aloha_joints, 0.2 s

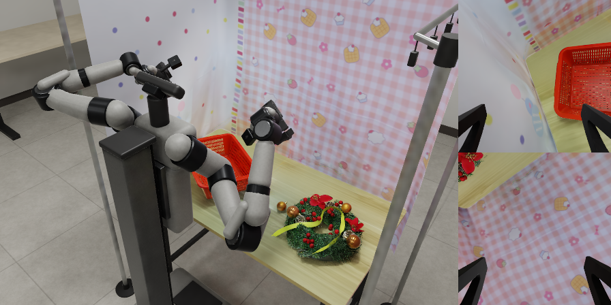R joints 47 68 125 -141 26 -40 -85, 283 -256 444, 78 4 -62, 30 85 43, 89. L joints -136 109 -103 -142 83 54 7, 274 255 446, 80 3 -60, -29 -86 -43, 89. Camera -653 -834 1085, 63 54 -56, 65 -76 0
[-2.371, 1.894, -1.794, -2.480, 1.445, 0.944, 0.124, 0.99, 0.816, 1.187, 2.186, -2.466, 0.455, -0.695, -1.482, 0.99]

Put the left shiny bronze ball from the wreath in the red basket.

[-2.371, 1.894, -1.794, -2.480, 1.445, 0.944, 0.124, 0.99, 0.810, 1.194, 2.171, -2.465, 0.451, -0.687, -1.481, 0.99]
